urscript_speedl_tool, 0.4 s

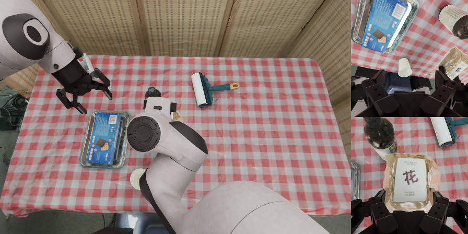R -37 688 225, 7 94 34, 99 -4 -11, 68. L -246 596 272, 37 85 -38, 87 -17 46, 85. Camera 863, 0 93 36, 100 0 0

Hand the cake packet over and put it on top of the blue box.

speedl(in_tool([-0.010, -0.120, -0.026, 0.11, 0.14, -0.46]), a=5) # right
rq_move(50) # right
speedl(in_tool([0.001, 0.000, 0.001, 0.00, 0.00, 0.00]), a=5) # left
rq_move(1) # left
